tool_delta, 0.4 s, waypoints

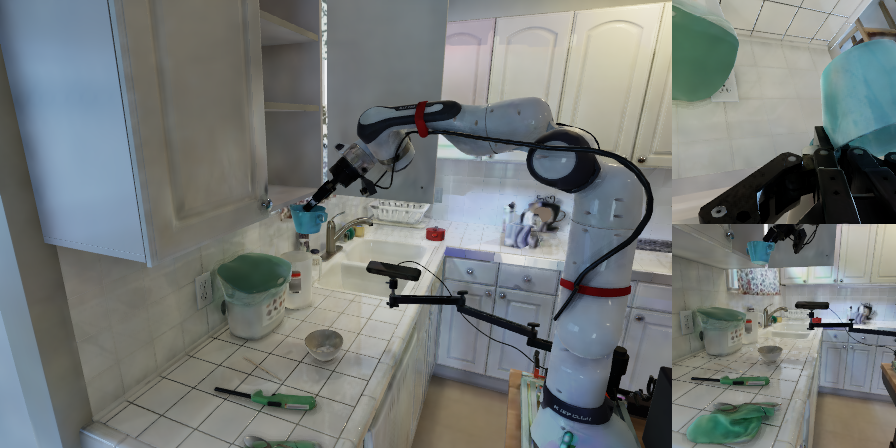R -79 243 1044, -73 67 -16, 1 -23 -97, 7. Camera 736, 0 27 96, 100 0 0

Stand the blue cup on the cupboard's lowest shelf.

R401447465519495519494
